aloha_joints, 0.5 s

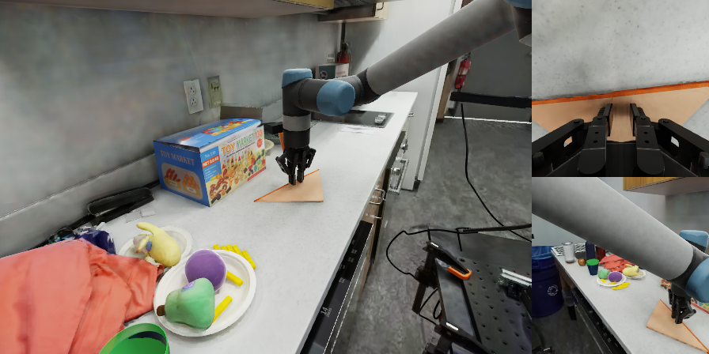R joints -214 -64 95 -120 -90 4, 590 -236 33, 0 1 -100, -62 -78 0, 21. Camera 422 457 402, 32 -83 -46, -94 -33 -5
[-3.736, -1.124, 1.655, -2.101, -1.569, 0.078, 0.25]

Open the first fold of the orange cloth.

[-3.746, -1.146, 1.629, -2.050, -1.571, 0.202, 0.26]
